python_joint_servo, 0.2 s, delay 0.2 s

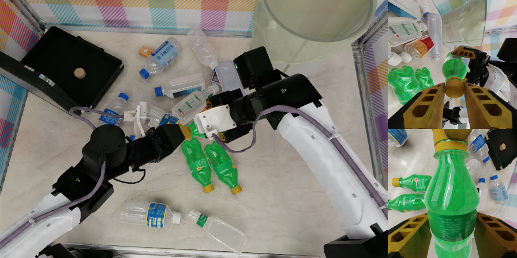R joints 26 111 103 -64 -23 -90, 365 -53 170, 7 48 -87, 86 42 30, 58. L joints -32 78 43 14 24 -73, 316 26 202, 51 -80 -33, 5 -35 94, 29. Camera 157 -6 753, 30 1 -95, 5 -100 0
right.servo_j([0.454, 1.939, 1.805, -1.123, -0.408, -1.572])
right.gripper.move(0.058)
left.servo_j([-0.560, 1.364, 0.758, 0.248, 0.419, -1.271])
left.gripper.move(0.029)

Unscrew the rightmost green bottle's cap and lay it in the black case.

right.servo_j([0.456, 1.945, 1.812, -1.129, -0.411, -1.567])
right.gripper.move(0.051)
left.servo_j([-0.530, 1.291, 0.728, 0.193, 0.459, -1.799])
left.gripper.move(0.023)
